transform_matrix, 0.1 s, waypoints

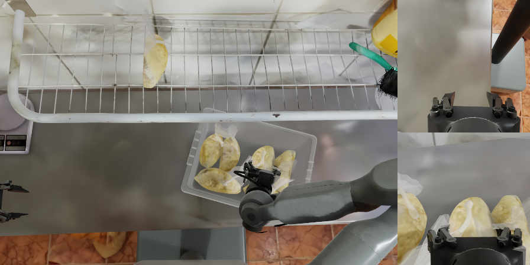R 386 -252 27, 57 -23 -79, -25 -96 10, 78. L 232 473 213, -1 -42 -91, -99 -12 6, 63. Camera 163 -5 1158, 28 -2 -96, 0 -100 2
right matrix: 0.779 -0.255 0.574 0.386 -0.144 -0.962 -0.231 -0.252 0.611 0.097 -0.786 0.027; gripper: 0.078
left matrix: 0.138 -0.990 -0.006 0.232 -0.901 -0.123 -0.416 0.473 0.411 0.062 -0.910 0.213; gripper: 0.063

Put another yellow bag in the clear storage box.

right matrix: 0.787 -0.269 0.556 0.380 -0.148 -0.956 -0.252 -0.261 0.599 0.116 -0.792 0.022; gripper: 0.038
left matrix: 0.136 -0.991 -0.010 0.232 -0.906 -0.121 -0.407 0.472 0.402 0.064 -0.913 0.213; gripper: 0.064
